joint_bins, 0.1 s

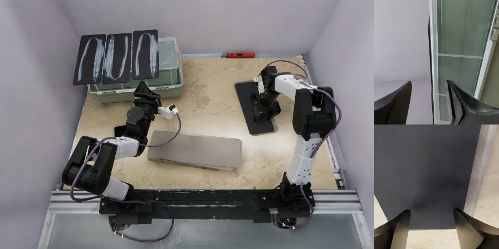R joints 4 116 80 -47 -2 -3, 358 -275 25, 9 4 -100, 10 -99 -3, 59. L joints -19 84 24 61 -7 91, 401 224 214, 98 -21 -1, -1 1 -100, 47. Camera -177 51 966, 48 1 -88, -3 -100 -3

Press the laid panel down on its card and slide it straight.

128 130 127 128 128 128 163 128 128 128 128 128 128 130
